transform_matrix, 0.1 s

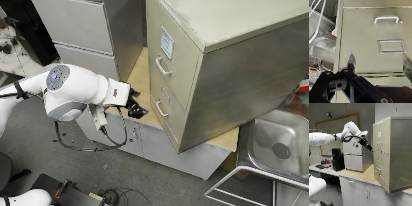R 531 -245 451, 49 -39 -78, 67 74 5, 82. Camera 156 -453 1107, 51 22 -83, 39 -92 -1
matrix: -0.561 0.666 0.492 0.531 0.545 0.744 -0.386 -0.245 -0.623 0.052 -0.780 0.451; gripper: 0.082

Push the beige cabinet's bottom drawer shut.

done
